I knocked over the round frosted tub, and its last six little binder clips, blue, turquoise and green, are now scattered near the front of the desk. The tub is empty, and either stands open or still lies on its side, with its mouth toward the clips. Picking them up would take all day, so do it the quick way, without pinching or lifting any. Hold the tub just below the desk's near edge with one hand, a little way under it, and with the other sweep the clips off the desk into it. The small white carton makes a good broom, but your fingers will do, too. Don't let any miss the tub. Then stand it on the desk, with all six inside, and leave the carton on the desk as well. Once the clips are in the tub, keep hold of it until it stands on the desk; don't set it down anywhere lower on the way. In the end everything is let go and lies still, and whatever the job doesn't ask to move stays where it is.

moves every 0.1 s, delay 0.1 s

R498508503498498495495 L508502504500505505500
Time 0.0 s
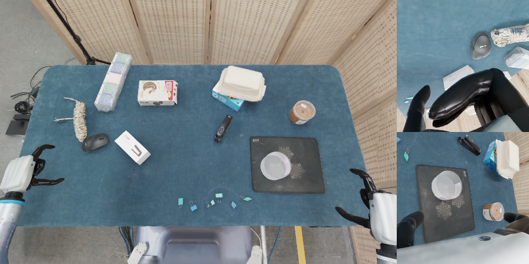C570 R595643265464573558516444581100e609580189 L382675286551577538469476592099e373594208

R495515505496496490495 L517504507499510510500
R493520506494494489493 L524504510499512512500
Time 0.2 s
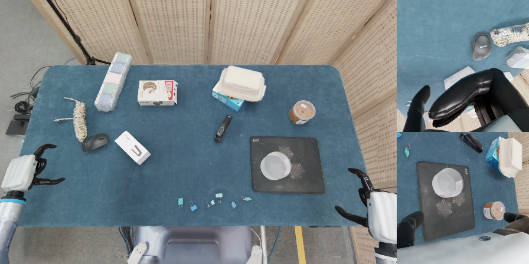C570 R595645266468576556512445582099e609581189 L384675287549580535475474593099e374594209

R493521507494494488494 L524504510499512512500
R493521507494494487493 L524504510499513512500
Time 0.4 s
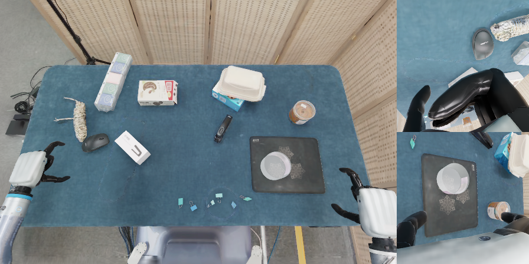C570 R594649267473581551503447585093e610581191 L388676289544585531486473595099e374593211

R492521507494494488495 L523504510499513513500
R493522507494494488493 L524504510499513512500
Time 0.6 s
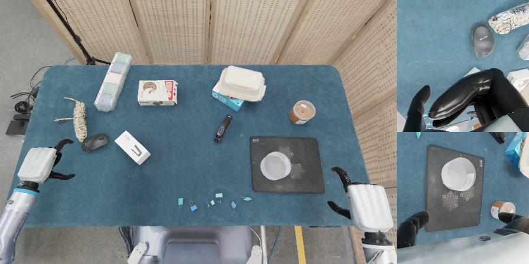C570 R592654269479586547495451587088e610582193 L393677291538589526497473596099e375592214

R493522506494494488495 L525505509498513512500
R493521506494494488493 L524505509498513513500
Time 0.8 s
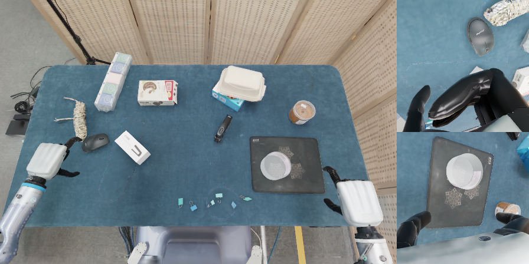C570 R591658270485589543486456589083e610583196 L398678294531592522509474596099e376591218

R493521507494495488495 L524504510499513512500
R493522507494495488493 L524504510499513512495
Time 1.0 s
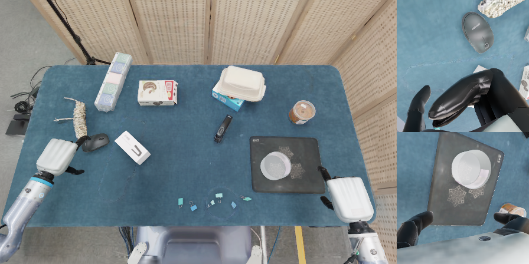C570 R590662271492592538478461589078e610583198 L402679296524595518520476595099e378590221

R492522506494494489495 L524505509499513513495
R492521506494494488493 L524505509499512513500
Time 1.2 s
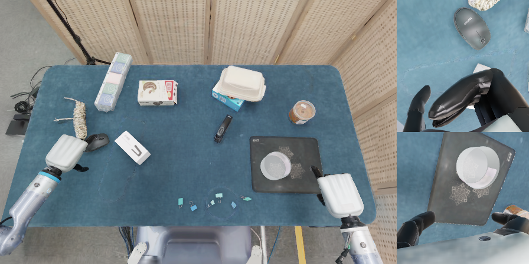C570 R589667273500594534472467590073e610584200 L407680298516597516531479593097e379589224

R493522507494494488495 L524505509498512512500
R491522507494495489493 L523504510498512512500
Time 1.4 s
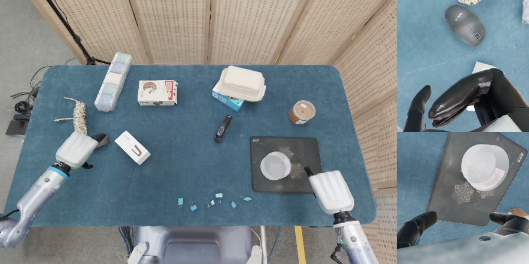C570 R587671274507595531465474590068e610585203 L412681300508599514541484590096e381587228

R493522506494495488495 L523504510499513513500
R491521507494494488493 L525506510499513512500
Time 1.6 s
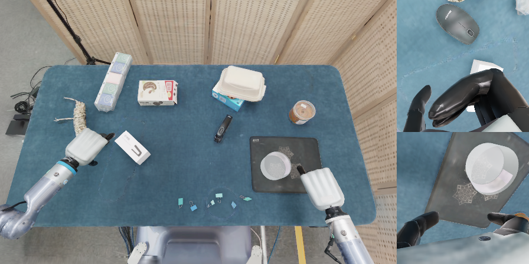C570 R586676276516595527459481589063e609587206 L416682302500599513551489586096e384586231

R491522508494494488495 L526508510498512512500
R490521508495496492495 L523510510499509510500
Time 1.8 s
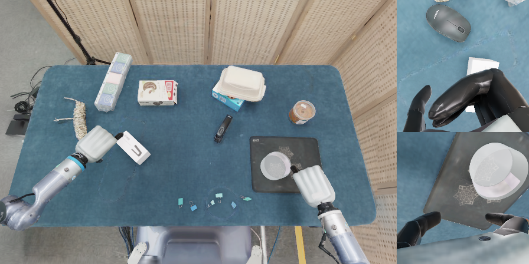C570 R585680277524594524453489588058e609589209 L421683304492599513559494580096e387585235

R492518507496498495500 L520511508499506506500
R494514506498498495500 L516510506499504504500
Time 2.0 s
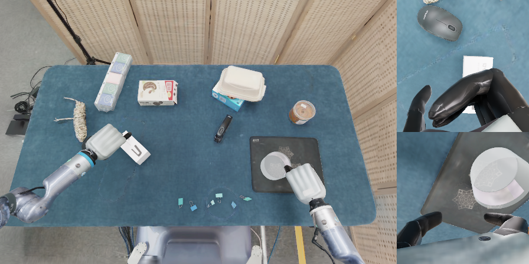C570 R583684279528593522451495587055e608591212 L426685306486598513564499577096e389585239

R496508504499499497500 L510505505500502502500
R496507504 L508505504
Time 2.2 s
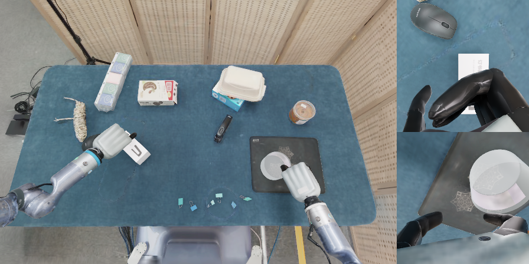C570 R582687280531593521450497586054e607593214 L429687307484598513566501575096e391586240

R497507505499499499500 L507506504
R496506504 L508506503
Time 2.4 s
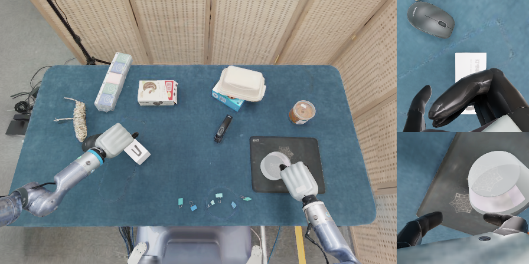C570 R581688281532593521449498586054e607594215 L430688308484598513566501575096e392588241

R497505503 L506505503
R497505503 L505504502
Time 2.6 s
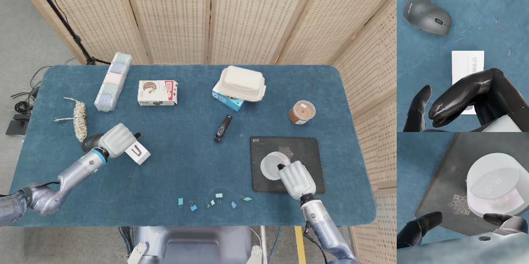C570 R581689281532593520449499586054e606595216 L431689308484598513566501575096e392589242

R497505503 L505504503
R497504503 L505504503
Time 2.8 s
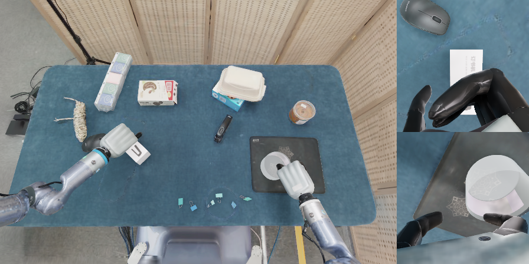C570 R580690282532593520449499586054e606596216 L432690309484598513566501575096e393590242

R498504503 L505504502
R499502502 L503502501
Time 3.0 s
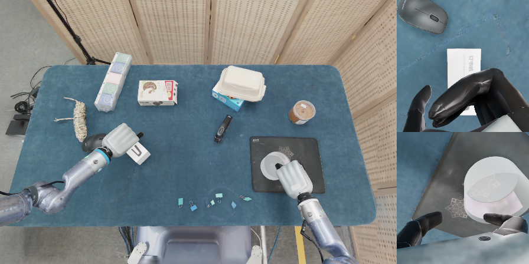C570 R580691282532593520449499586054e606597217 L433691309484598513566501575096e394591243

hold
hold
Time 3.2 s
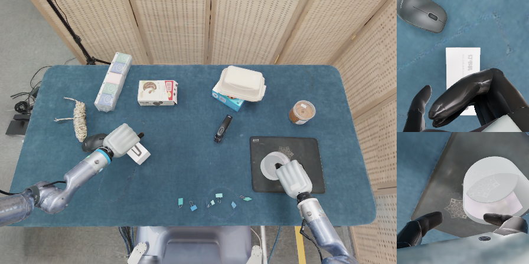C570 R579692282532593520449499586054e606598217 L433692309484598513566501575096e394592243

hold
R499508501 L500509501
R499517501 L500518501
R499520500 L500522498
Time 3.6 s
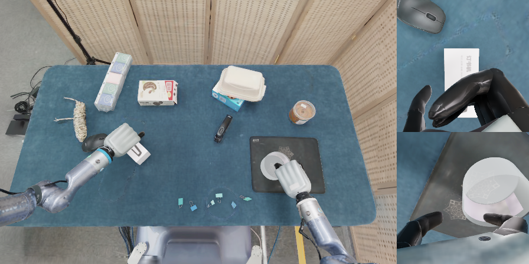C570 R579694283532592521449499586054e605600217 L434694310484598513566501575096e394594243

R500520498 L499522498
R501518498 L499520499
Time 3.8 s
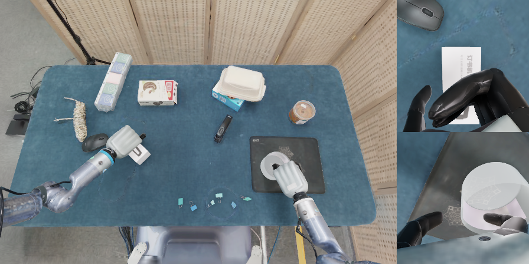C570 R579698283532592521449499586054e605604217 L434698310484598513566501575096e395598244

R500517499 L500518499
R500509499500500499460 L500510499500501501460
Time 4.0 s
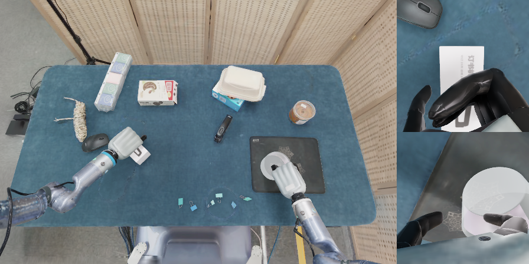C570 R579701283532592521449499586054e604607217 L434702310484598513566501575096e396601244

R500503499500500499460 L500504498500501501460
R501501499500500500478 L499501500500500500460
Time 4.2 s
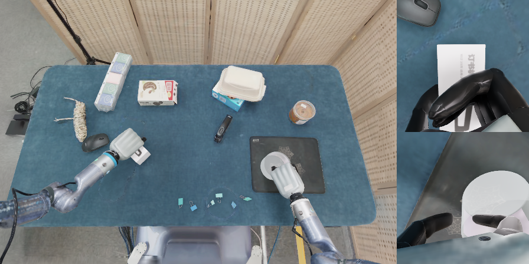C570 R579703283533592521449499586018e603608217 L434704310484598513567501575062e396603244

R500500499500500500492 L499500500500500500460
L499500500500500500460
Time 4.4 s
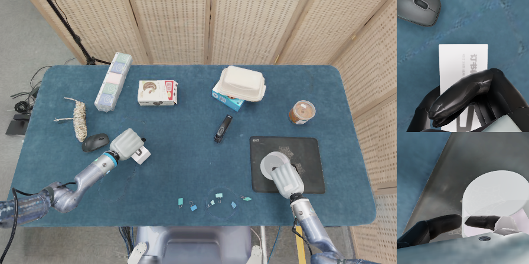C570 R579703283533592521449499586002e603608217 L434704310484598513567501575053e396603244

L499500500500500500460
L500500500500500500460
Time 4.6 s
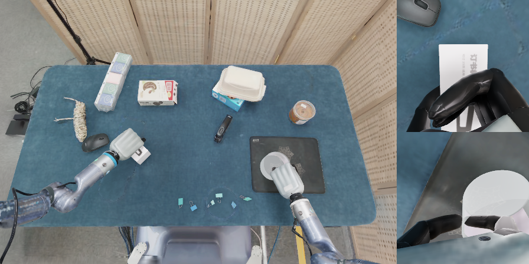C570 R579703283533592521449499586001e603608217 L434704310484598513567501575053e396603244

R501490500 L500494500
R501480500 L500487500
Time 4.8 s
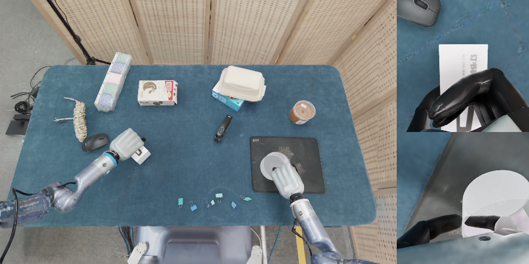C570 R579702282533592520449499586001e604607217 L434704309483598513567502575053e396602244

R500476501 L500483501
R499475502 L501483502
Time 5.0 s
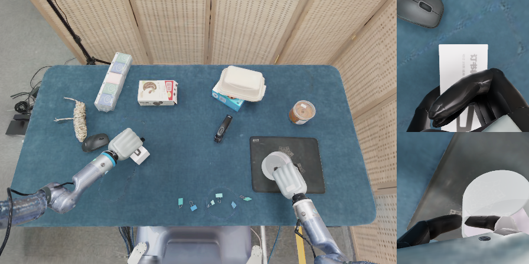C570 R579698282533592520449500586001e605604217 L433701309483598512567502575053e395600244

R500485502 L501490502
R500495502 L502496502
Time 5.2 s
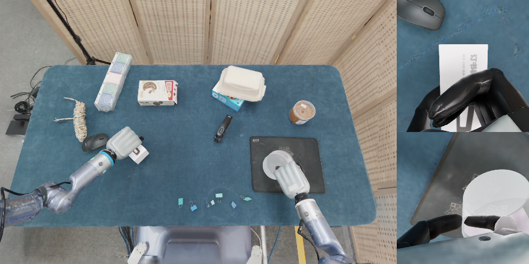C570 R579694282533592520449499586000e605600217 L433698309483598513567502575053e395597244

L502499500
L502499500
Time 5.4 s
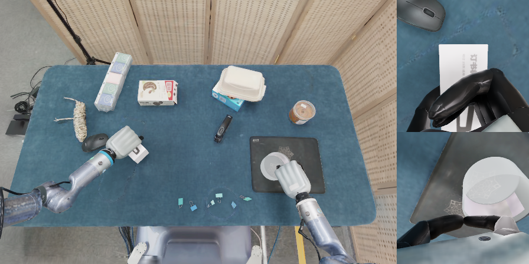C570 R580693282533592521449499586000e606599217 L433698309483598513567502575053e395597244

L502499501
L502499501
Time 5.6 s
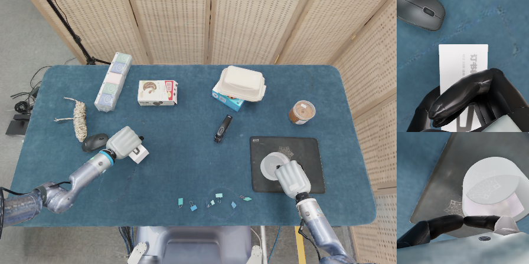C570 R580693282533592521449499586000e606599217 L433698309483598512567502575053e395597244

L501499501
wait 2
R500497500500500500520
R500495500500500500520
R501496501500500500540
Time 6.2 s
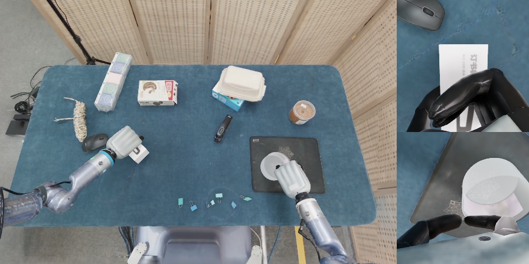C570 R579692282533592520449499586009e606599217 L433698309483598513567502575053e395597244

R501498501500500500534
R500500500500500500518
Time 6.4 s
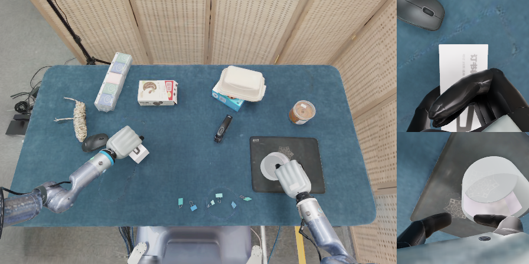C570 R579692283533592521449499586035e606598217 L433698309484598513567502575053e395597244

R500500500500500500506
hold
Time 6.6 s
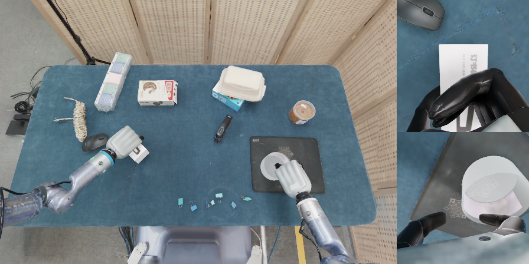C570 R579692283533592521449499586043e606598217 L433698309484598513567502575053e395597244

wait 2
R500513499
R500526498
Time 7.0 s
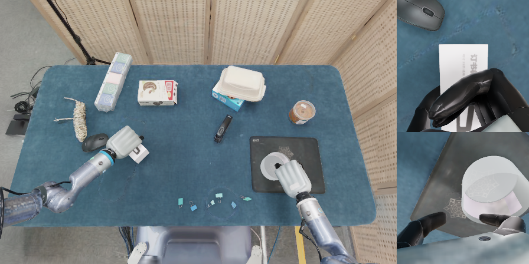C570 R579693283533592521449499586043e605599217 L433698309484598513567502575053e395597244

R500528497
R500524499
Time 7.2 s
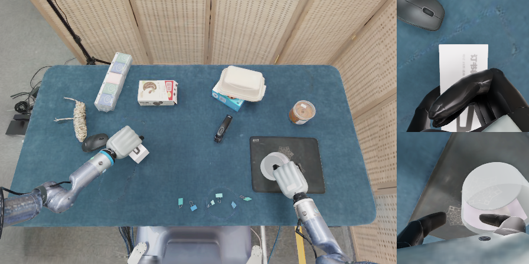C570 R579698282533592520449499586043e605604217 L433698309484598513567502575053e395597244

R500514500500500500460
R500505499500500500460
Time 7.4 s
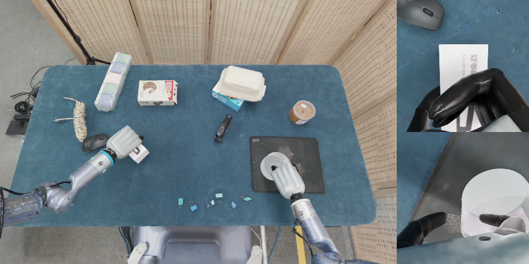C570 R579702282533592521449499586032e604608217 L433698309484598513567502575053e395597244

R501500499500500500482
hold
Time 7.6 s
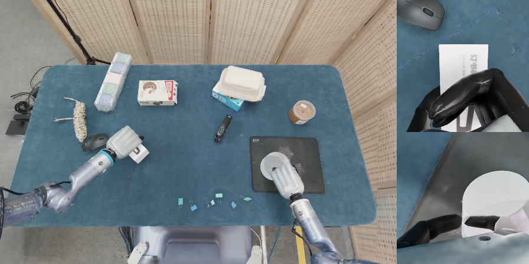C570 R579703282533592520449499586001e603608217 L433698309484598513567502575053e395597244

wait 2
R501490500
R501480500
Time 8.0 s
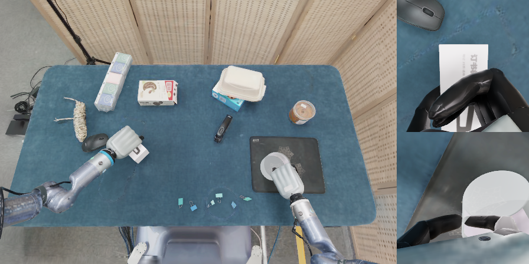C570 R579702282532592520449499586001e604607217 L433698309484598513567502575053e395597244

R501476501
R500475502
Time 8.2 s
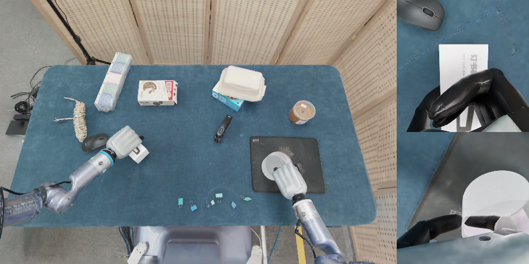C570 R579698282533592520449500586001e605603217 L433698309484598513567502575053e395597244

R500485502
R500495501
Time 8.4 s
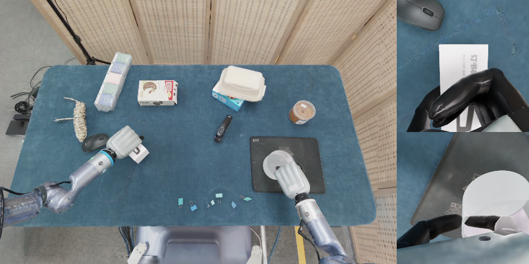C570 R579694282533592520449499586001e605600217 L433698309484598513567502575053e395597244

hold
hold
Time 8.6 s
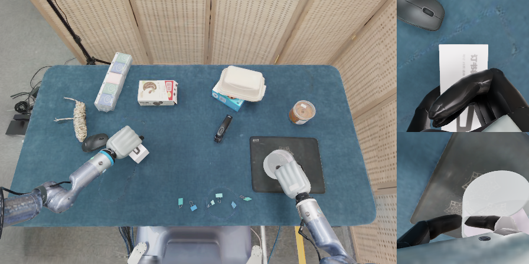C570 R579693282532592520449499586001e606599217 L433698309484598513567502575053e395597244

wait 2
R495500488 L507500489500505500490
R489501475 L514500477500511500490
R485503468 L516502470499513500490
